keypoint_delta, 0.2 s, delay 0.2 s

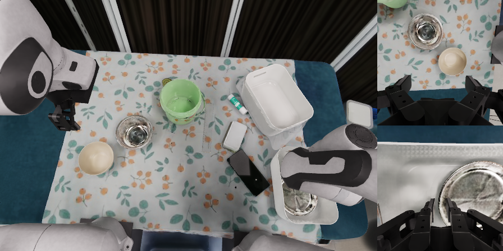R 389 804 149, 0 100 -7, -2 -7 -100, 19. L -262 550 259, -1 100 -5, -9 -5 -100, 85. Camera 838, 2 93 37, 100 -2 0

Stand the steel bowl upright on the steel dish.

R500443514500500495500501504 L481500500
